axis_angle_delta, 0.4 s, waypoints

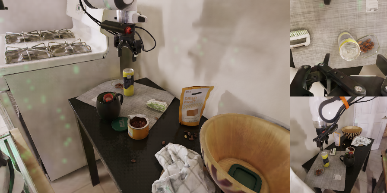R 608 199 213, -1 1 -100, -15 99 1, 88. Camera 107 -428 508, 60 59 -54, 72 -70 4

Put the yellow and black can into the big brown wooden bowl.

position: 1.3 0.5 -10.0; rotation: -0.66 -0.47 -0.58 1.2
